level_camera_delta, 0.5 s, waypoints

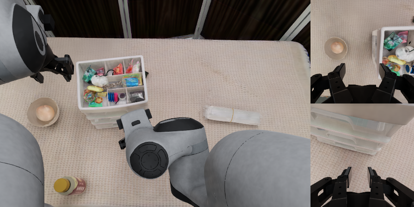R -50 718 173, -13 92 37, 94 -2 35, 30. L -280 549 291, -4 100 1, 100 4 9, 65. Camera 841, 0 93 36, 100 0 0

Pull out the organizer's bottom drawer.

R458551505516522491499 L544507507499497495499
